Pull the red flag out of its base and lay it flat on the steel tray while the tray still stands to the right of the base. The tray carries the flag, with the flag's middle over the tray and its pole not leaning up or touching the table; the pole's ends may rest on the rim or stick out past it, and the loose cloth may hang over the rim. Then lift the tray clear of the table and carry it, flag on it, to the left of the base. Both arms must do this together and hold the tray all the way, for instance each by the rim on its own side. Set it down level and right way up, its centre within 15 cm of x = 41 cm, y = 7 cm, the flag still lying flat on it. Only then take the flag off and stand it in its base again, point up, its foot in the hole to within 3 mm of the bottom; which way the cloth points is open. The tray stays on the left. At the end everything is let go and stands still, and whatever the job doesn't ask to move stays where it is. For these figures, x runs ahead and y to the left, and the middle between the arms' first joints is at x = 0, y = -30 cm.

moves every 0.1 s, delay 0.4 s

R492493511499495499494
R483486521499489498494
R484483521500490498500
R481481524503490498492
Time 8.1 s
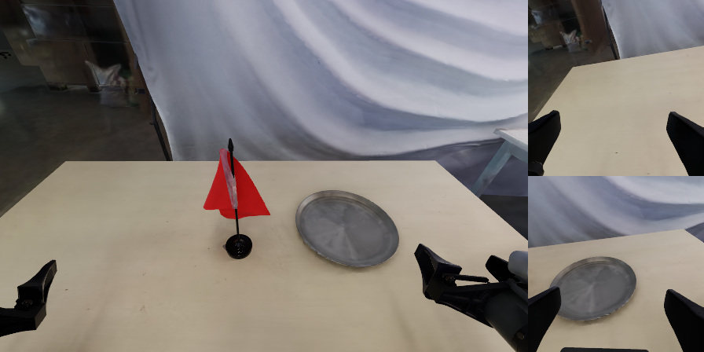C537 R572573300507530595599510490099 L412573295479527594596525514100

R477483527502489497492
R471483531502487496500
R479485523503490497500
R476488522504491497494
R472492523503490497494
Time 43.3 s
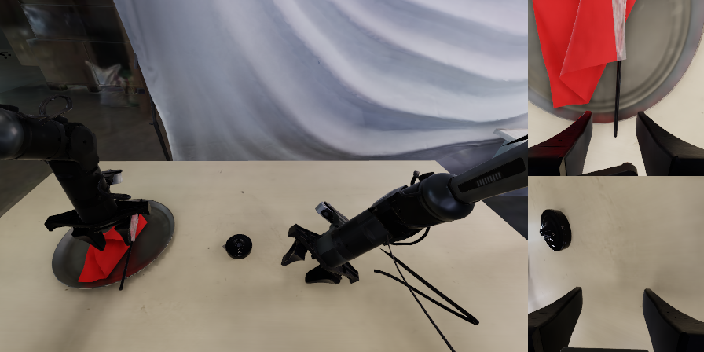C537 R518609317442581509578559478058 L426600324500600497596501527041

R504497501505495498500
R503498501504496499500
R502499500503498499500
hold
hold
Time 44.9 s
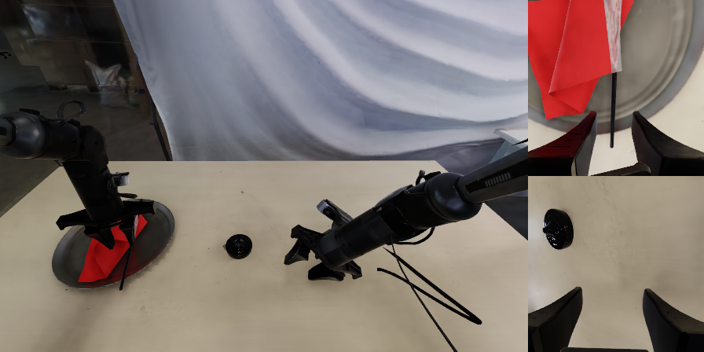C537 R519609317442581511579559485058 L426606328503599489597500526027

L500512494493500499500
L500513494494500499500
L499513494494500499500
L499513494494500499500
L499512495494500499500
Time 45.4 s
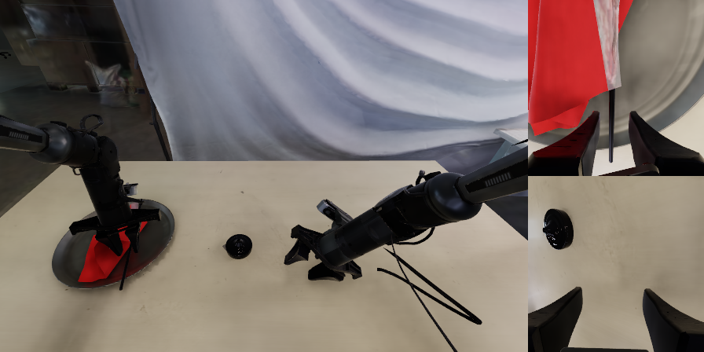C537 R519609317442581511579559485058 L427612329505598480597500525027

L499510495495499499500
L500507494495499499473
L500504494496500499473
L499503494496500499487
L499504494497500499500
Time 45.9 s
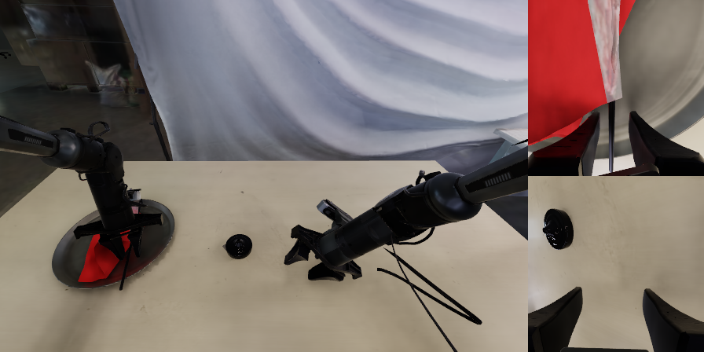C537 R519609317442581511579559485058 L427616329506597476597500525020

L499504494497500499500
L500503494497500500500
L500503494497499500496
L500503495497499500496
L500503495
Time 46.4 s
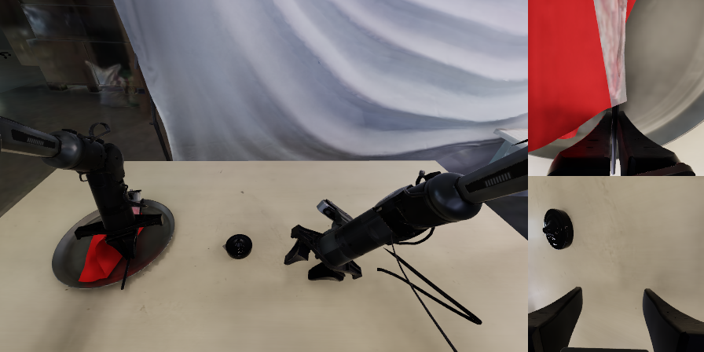C537 R519609317442581511579559485058 L427616329507597476597500525005

L500502496
L500502497
L500502498
L500502498
L500502499
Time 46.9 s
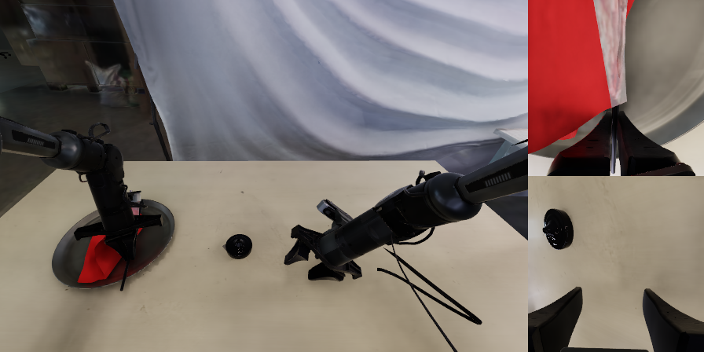C537 R519609317442581511579559485058 L427616328507596475597500525005

L500502499
L500502499
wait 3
L500493500505501501496
L500486500510502502496
L500474502517505504496
L501462509524507505496
L505453516529510504496
L509451516529512503496
L513452516528515502496
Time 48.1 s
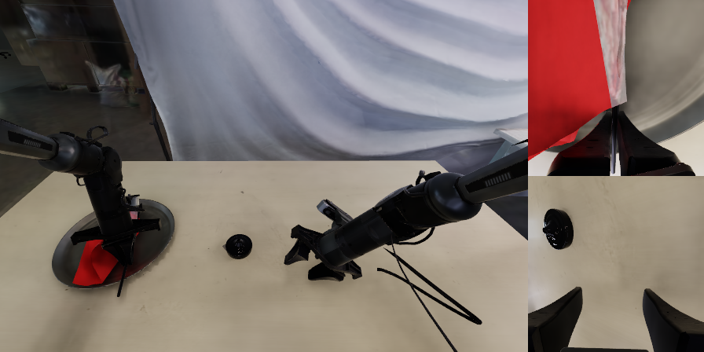C537 R519609317442581511579559485058 L427615324506597475597500524005

L515452516527517501496
L516452516527518501496
L516452515527518501496
L518455517527517501496
L519456518528516501496
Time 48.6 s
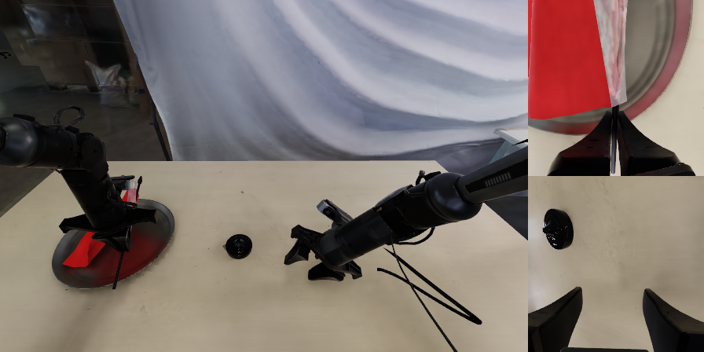C537 R519609317442581511579559485058 L430601326502600503599498510005

L521460521529515501496
L523462523530515501496
L527466525530514500496
L529468526531513499496
L534470525530513497496
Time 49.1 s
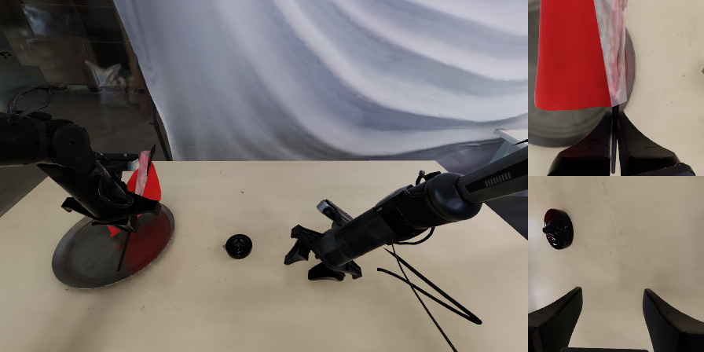C537 R519609317442581511579559485058 L438589329506594532599498488005

L538471524530513495496
L543471519529513491496
L546471514528514489496
L549473509527514489496
L534474508520511490496
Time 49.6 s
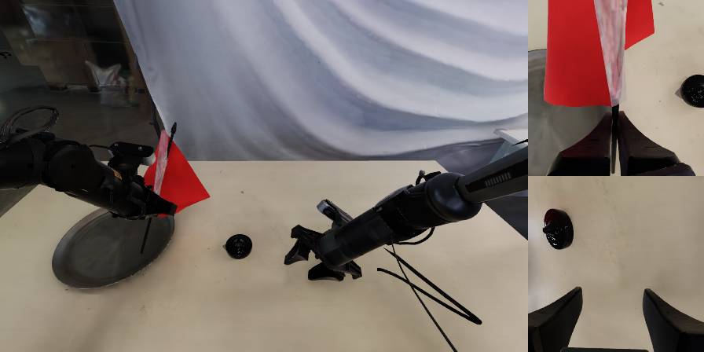C537 R519609317442581511579559485058 L448586336513583554596503472005

L531476507519511490496
L523479506514509492496
L532482502515514490496
L540484500517517488496
L544487500519519486496
